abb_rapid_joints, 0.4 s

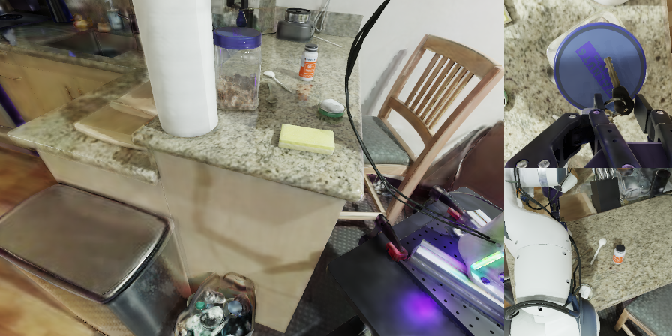R joints 24 35 5 -48 -1 83 87, 627 329 230, -3 3 -100, 87 50 -1, 33. Camera 25 613 313, 65 -38 -66, -46 -88 5
MoveAbsJ [23.9,35.3,5.4,-48.3,-0.7,83.1,86.6], vmax, fine, tool0;
g_MoveTo 33.3;

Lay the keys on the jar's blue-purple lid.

MoveAbsJ [26.0,28.6,4.8,-62.6,-2.0,91.4,91.1], vmax, fine, tool0;
g_MoveTo 0.0;
